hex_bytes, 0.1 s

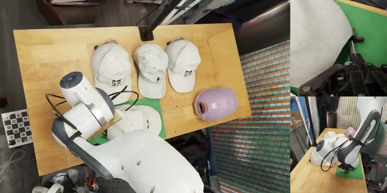R 139 857 -26, 38 82 -42, -83 10 -56, 3. Camera 886, 37 92 13, 93 -38 0

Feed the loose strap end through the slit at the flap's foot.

80F80680B800800800FFF
